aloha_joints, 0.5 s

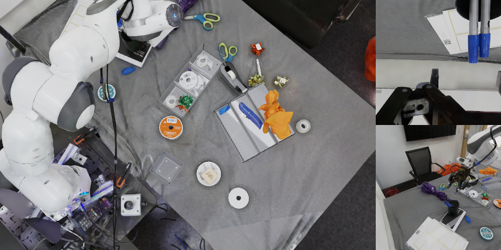R joints 5 27 9 -104 53 126 -115, 622 281 234, -3 70 -71, -100 -2 2, 67. Camera 264 -367 1351, 17 16 -97, 70 -72 0
[0.081, 0.467, 0.150, -1.815, 0.918, 2.200, -1.999, 0.76]

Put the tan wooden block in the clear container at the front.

[0.060, 0.322, 0.053, -1.973, 0.793, 2.156, -1.777, 0.84]
